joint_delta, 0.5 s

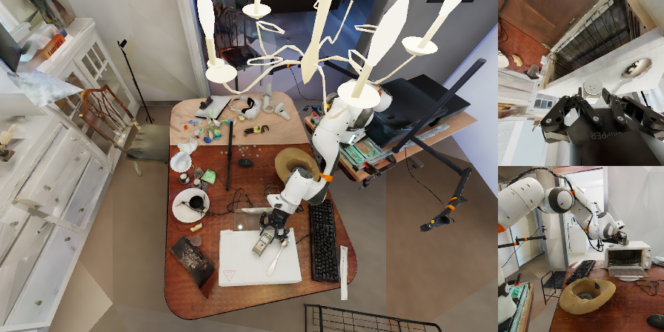R joints 22 57 4 -74 -12 177 8, 814 394 233, 64 31 -70, -44 90 -1, 53. Camera 991 578 1195, -24 -49 -84, -90 43 0

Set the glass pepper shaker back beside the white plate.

R497498508514501460494499
